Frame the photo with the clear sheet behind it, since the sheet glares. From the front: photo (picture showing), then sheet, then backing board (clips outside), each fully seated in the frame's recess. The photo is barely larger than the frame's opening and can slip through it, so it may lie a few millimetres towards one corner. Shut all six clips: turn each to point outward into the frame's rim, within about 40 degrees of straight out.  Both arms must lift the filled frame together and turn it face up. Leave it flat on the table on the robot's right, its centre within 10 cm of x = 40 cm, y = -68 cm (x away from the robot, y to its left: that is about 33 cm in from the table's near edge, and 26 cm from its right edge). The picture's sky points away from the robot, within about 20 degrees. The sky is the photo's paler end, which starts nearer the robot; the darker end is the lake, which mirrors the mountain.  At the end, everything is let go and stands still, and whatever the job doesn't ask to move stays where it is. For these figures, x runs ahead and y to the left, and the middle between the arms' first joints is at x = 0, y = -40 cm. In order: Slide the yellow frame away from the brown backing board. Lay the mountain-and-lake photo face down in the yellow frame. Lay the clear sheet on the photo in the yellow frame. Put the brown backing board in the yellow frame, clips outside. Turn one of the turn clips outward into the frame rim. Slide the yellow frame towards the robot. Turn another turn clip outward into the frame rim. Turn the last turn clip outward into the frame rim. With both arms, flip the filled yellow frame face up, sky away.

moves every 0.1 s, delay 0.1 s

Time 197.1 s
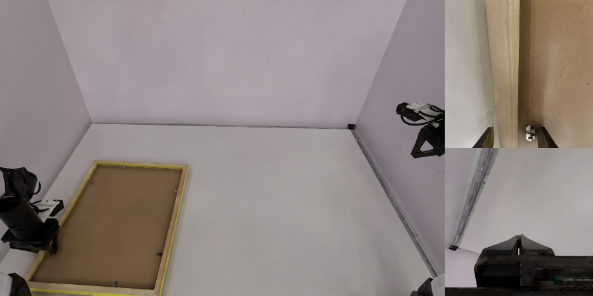C541 R627611379482595525415498447000 L393672342500600500600500496042

L502492503
L502493507
L502496507
L502499507
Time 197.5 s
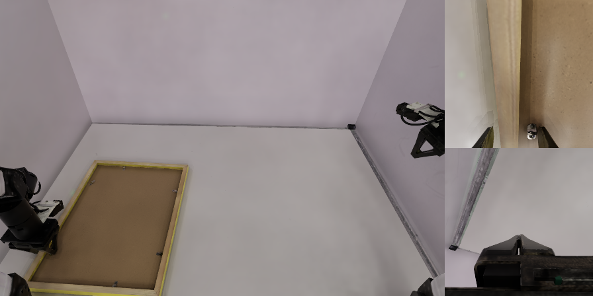C541 R627611379482595525415498447000 L393672342500600499600500496042

L502499506
L502499505
L502499505
L502499505
L501499505501500500490
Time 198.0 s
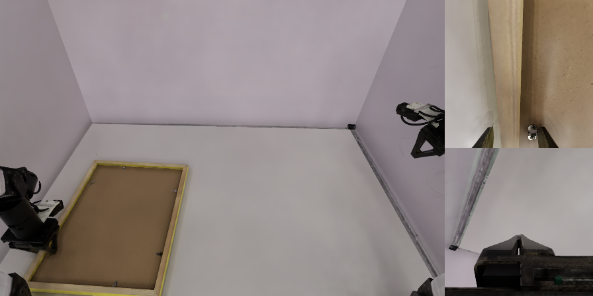C541 R627611379482595525415498447000 L393672342500600499600500496042

L500499506501500500490
L498498506501500501480
L496498506501500502487
L494498506501500502478
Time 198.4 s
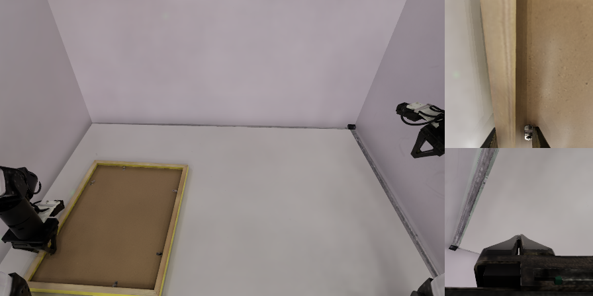C541 R627611379482595525415498447000 L394672342501600499600499496031

L493498506501500502479
L494498506501501502479
L494498506
L495498506
